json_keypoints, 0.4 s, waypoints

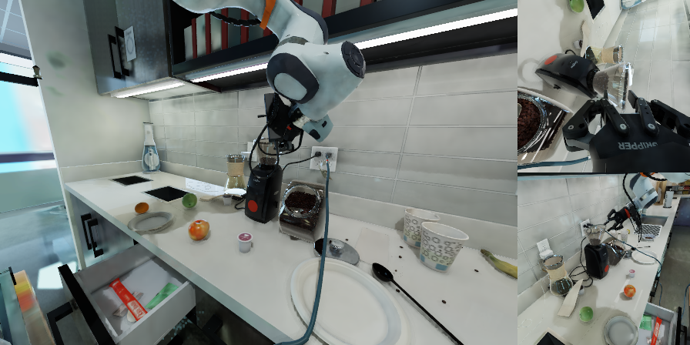R 656 -158 338, 58 67 -46, 32 32 89, 47. Camera 91 -410 355, 85 48 -21, 50 -86 4
{"arm": {"points": [585.8, -238.5, 393.0, 645.1, -168.6, 308.6, 666.6, -147.0, 368.1]}}

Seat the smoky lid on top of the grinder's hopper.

{"arm": {"points": [586.1, -239.5, 383.1, 647.5, -172.1, 298.4, 667.9, -149.3, 357.3]}}
